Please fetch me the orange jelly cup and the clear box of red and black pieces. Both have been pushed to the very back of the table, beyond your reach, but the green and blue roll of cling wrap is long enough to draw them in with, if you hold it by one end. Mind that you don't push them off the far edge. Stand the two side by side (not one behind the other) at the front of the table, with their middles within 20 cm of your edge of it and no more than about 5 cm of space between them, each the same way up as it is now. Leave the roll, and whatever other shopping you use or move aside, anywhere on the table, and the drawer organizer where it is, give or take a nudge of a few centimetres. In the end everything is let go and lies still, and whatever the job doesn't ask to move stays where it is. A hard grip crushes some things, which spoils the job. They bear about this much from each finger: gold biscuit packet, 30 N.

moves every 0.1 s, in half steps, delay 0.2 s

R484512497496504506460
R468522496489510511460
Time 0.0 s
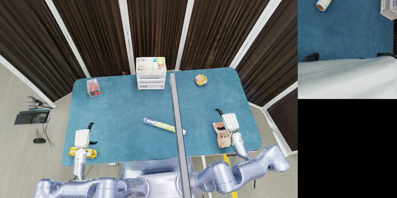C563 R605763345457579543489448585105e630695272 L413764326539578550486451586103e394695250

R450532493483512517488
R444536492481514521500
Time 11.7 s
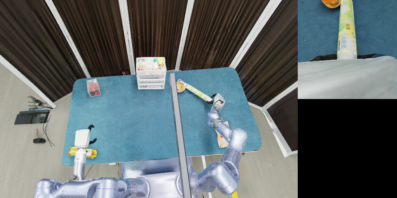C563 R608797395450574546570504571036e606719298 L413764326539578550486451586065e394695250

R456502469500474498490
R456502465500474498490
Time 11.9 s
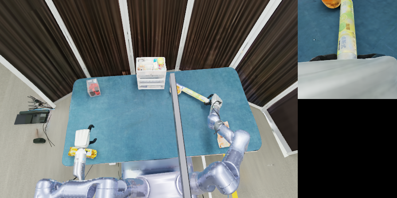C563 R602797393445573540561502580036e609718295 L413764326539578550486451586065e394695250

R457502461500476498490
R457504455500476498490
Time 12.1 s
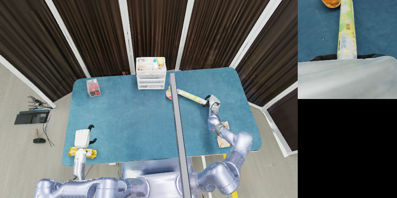C563 R598797390442573536555502584036e611718294 L413764326539578550486451586065e394695250

R459502453500476500490
R463502451500476500490 L522508508496500496500
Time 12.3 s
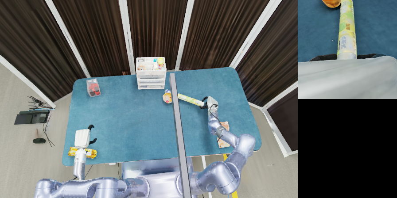C563 R592797385439573530545501589036e614718290 L413764326539578550486451586065e394695250

R463502449500478498490 L543516513495502492500
R469504452500480498490 L561522520493502487500
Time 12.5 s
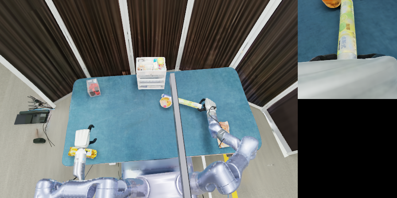C563 R587797380437573525538501593036e616718287 L415765327539578549486452587065e394696251

R475504458500482500490 L563524520491502487500
R481504463498486500490 L563520520491502487500
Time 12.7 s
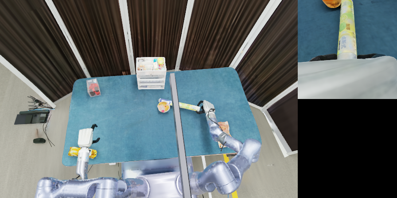C563 R584797377436573522532500595036e618718284 L419766328542577547485454588065e394697252

R479504460498486498490 L563520520491502489500
R479504458500484498490 L565520523491502487500
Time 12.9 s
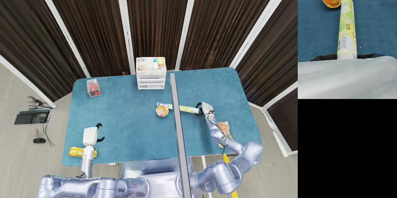C563 R581797372434573517526500597036e620717281 L427769331546577544484459590065e395700255

R481504457500484500490 L567522523491502487500
R483504457498484500490 L567522523489502487500
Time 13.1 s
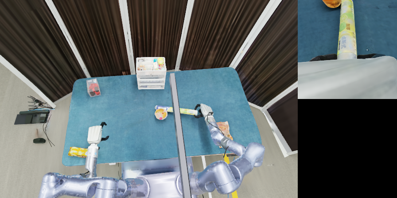C563 R579797368434574514520500598036e621717279 L434771333550577541483463591065e396702257

R483504455498486500490 L569520521489504487500
R485504455500486500490 L567518521491504487500
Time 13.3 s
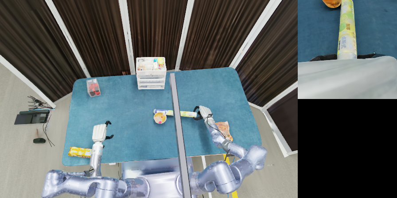C563 R577797364433573510515500599036e622717276 L441774335553576537482467593065e397705260

R485504455500484500490 L567520521489502487500
R487502455498484498490 L567520523489502489500
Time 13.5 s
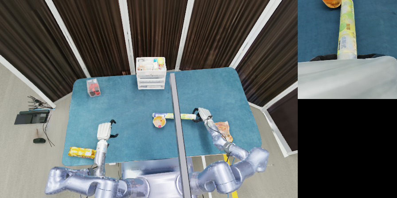C563 R575797360432573507510499599036e623717273 L447776337557575534482471594065e399707264

R487502455498486498490 L567520523489504487500
R489504459498488500490 L567520521489504487500
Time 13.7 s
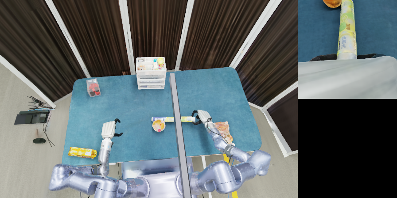C563 R574797357432573504506499600036e624717270 L452777339559574531481475595065e401709266

R491504461498488500490 L567522521489504489500
R493502463500488498490 L569520521489504489500
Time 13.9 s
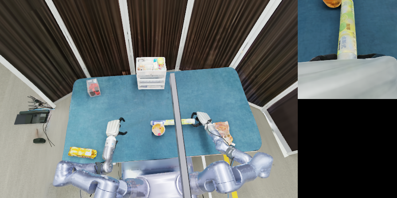C563 R572797352432573500500500600036e625716267 L461780342564572527482480596065e404712271

R495502482500492500490 L567522521489506489500
R498504498 L565522521489506489500
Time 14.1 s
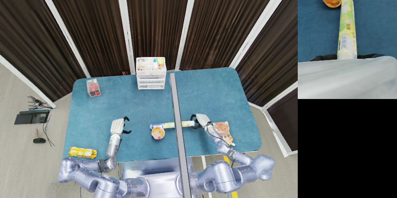C563 R571797349432573498496499600036e625716265 L468782344567571523483485597065e407714275

R498504506 L565522521489504489500
R488512521496498504490 L567526521487506489500
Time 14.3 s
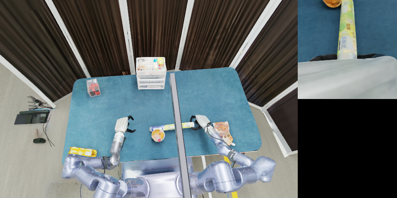C563 R571797348432573497495500600036e625716264 L474785346570569518484490598065e410716278

R482520535491500507490 L563526518487506489500
R480520535491500507490 L553522516489504491500
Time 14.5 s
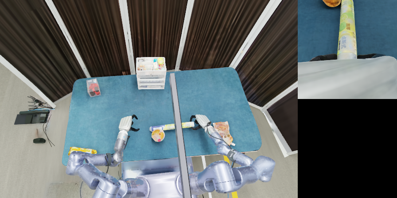C563 R571798349432573496495500600036e625717266 L479787348572568515485493599065e412717281

R482516525493500508490 L541516511492504493500
R487516515494500506490 L530518508492504493500
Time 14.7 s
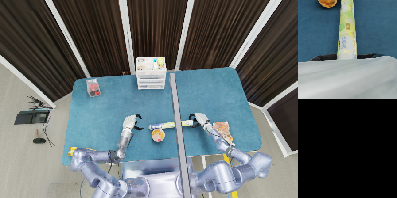C563 R569801354429570493495504600036e623719270 L486790350575566510487499599065e416718285

R487518509494500506490 L522520506492502493500
R489518507493498508490 L520516505494502496500
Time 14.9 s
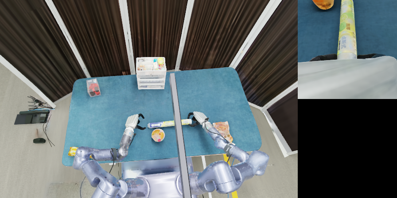C563 R568802356428569492495506600036e622720272 L489792351576564507489502599065e418719286

R492514505496498506490 L518512503496502496500
R494514504498496500490 L514510503496502496500
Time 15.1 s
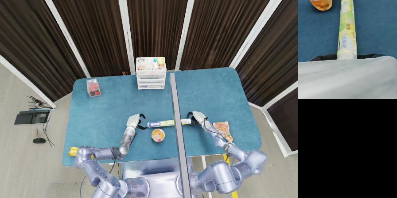C563 R567804357425565491496509600036e620722273 L491794351577563505489504599065e420720287

R492512503496498502490 L512510503
R494512504496498500490 L512510505496502498500
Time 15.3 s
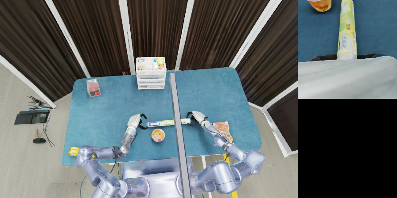C563 R566805357424564490495510599036e619723274 L492795352578562504490506599065e421720288

R494512502496500502490 L514510503496502498500
R494510502496500504490 L510508503496502498500
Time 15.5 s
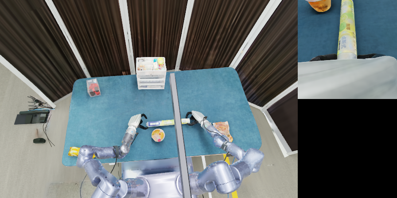C563 R566806358424564489495511599036e619723276 L493796352579562503491507599065e421721288

R496506500 L508504501
hold
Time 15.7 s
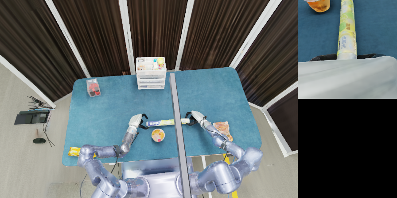C563 R565807358423563488495512599036e618723277 L494797352579561502491508599065e422721288

hold
hold
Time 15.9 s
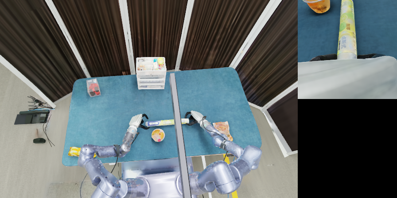C563 R565807358423562488494512599036e618722278 L495797352579561501492509599065e422721289

hold
L506518504
L512532507500502500500
L514528503
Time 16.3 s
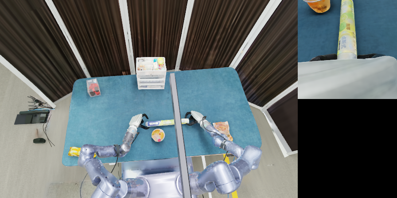C563 R565807358423563488494512599036e618722278 L495798353579561502491509599065e423721289

L512524501
L508522501
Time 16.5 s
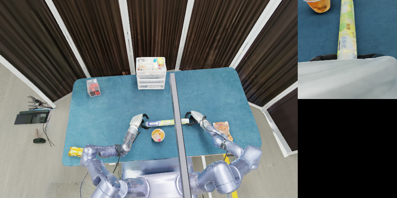C563 R565807358423563488494512599036e618722278 L496801354579561501492509599065e425724289

L508518497
L506516498
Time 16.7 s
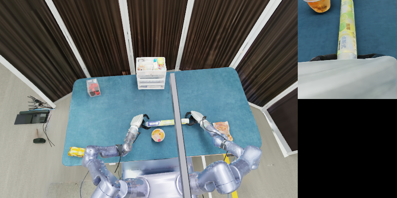C563 R565807358423563488494513599036e618722278 L497804354579561501492509599065e427725288

L506516498
L506516498
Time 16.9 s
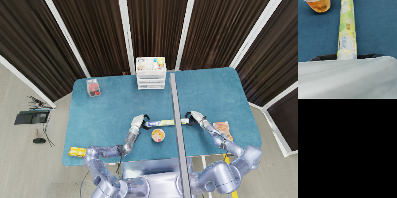C563 R565807358423563488494513599036e618722278 L497805354579561501492509599065e428726288

L506514496
L506512496
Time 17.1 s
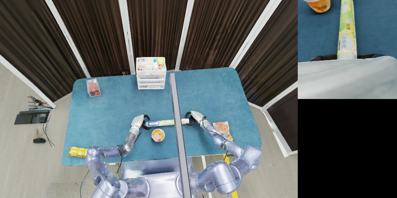C563 R565807358423563488494513599036e618722278 L498807354579561501492509599065e429727288

L504506498
L502502498
